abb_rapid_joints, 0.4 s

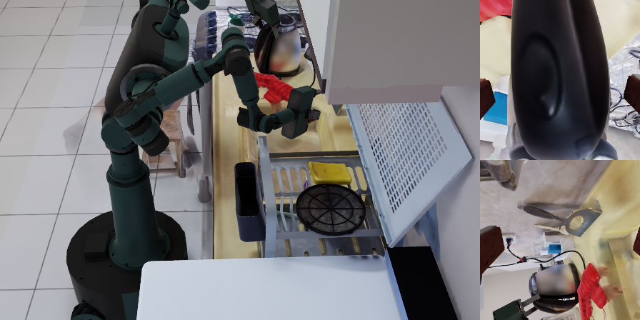R joints 58 92 96 106 133 60 -83, 704 -111 170, 63 72 -29, -19 -22 -96, 86. L joints -118 99 104 -123 -7 -41 -15, 594 367 191, 27 14 -95, -53 85 -2, 85. Base. Head 20 49. Camera 377 -1678 1270, 4 76 -64, 100 -5 0
T_ROB_R: MoveAbsJ [58.4,92.3,96.1,105.7,132.8,60.4,-82.5], vmax, fine, tool0;
T_ROB_R: g_MoveTo 85.9;
T_ROB_L: MoveAbsJ [-117.5,99.1,103.8,-123.4,-6.9,-40.6,-14.9], vmax, fine, tool0;
T_ROB_L: g_MoveTo 85.4;
Set_base [0.0,0.0,0.0];
Set_head [20.1,48.9];

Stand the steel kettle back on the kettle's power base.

T_ROB_R: g_MoveTo 85.8;
T_ROB_L: MoveAbsJ [-120.6,99.8,103.5,-122.0,-6.3,-45.0,-15.5], vmax, fine, tool0;
T_ROB_L: g_MoveTo 86.0;
